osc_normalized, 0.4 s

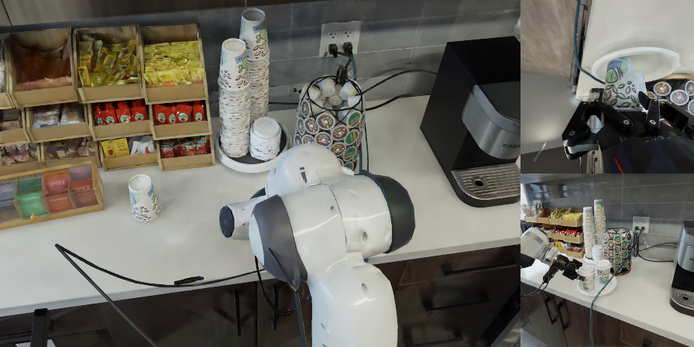R 530 -187 89, 22 -82 -52, 96 28 -2, 80. Camera -189 200 1138, 64 -18 -74, -27 -96 0

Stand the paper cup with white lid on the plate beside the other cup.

[-0.001, -0.001, -0.018, -0.001, 0.002, -0.004, -0.81]
